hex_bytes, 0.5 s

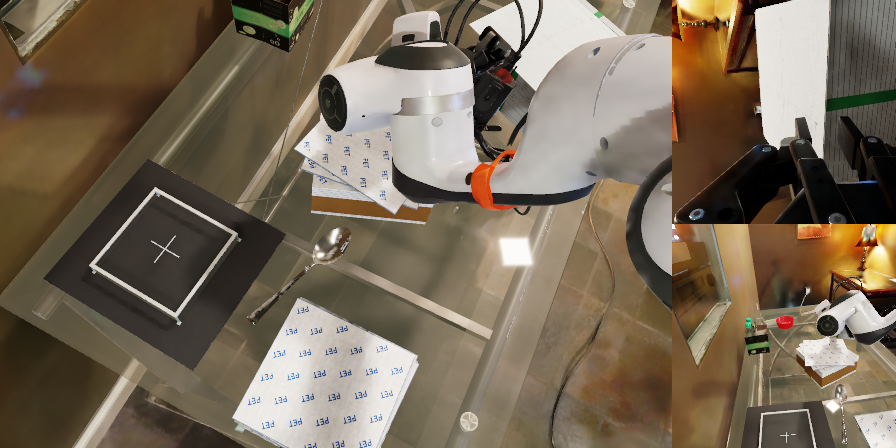R 293 658 614, 78 34 53, -28 94 -19, 27. Camera 801, 5 89 45, 100 -6 0

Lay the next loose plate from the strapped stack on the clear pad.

7FE80084C800800800B14
